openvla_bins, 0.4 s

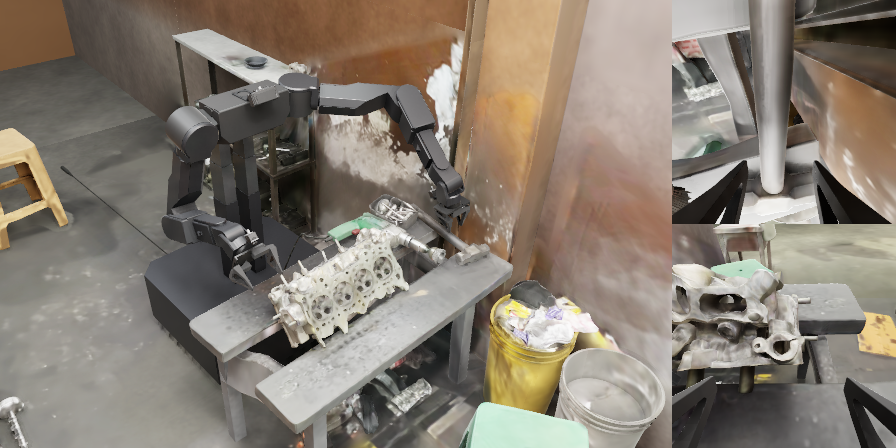R -200 154 1727, 62 70 -35, -75 39 -53, 99. L 391 6 2024, 20 79 57, 84 -44 33, 48. Camera 1219, 0 -83 -56

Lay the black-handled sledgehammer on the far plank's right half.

128 128 128 128 128 128 253 130 147 150 134 131 124 124
